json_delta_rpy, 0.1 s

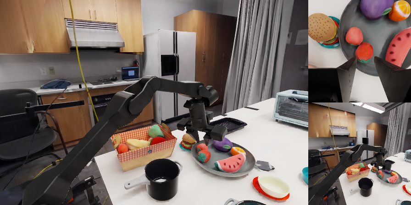R 540 117 99, 29 7 -95, 38 -92 4, 34. Camera 136 -315 429, 39 88 -26, 91 -42 -4

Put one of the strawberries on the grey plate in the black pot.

{"arm": {"grip": 0.43}}
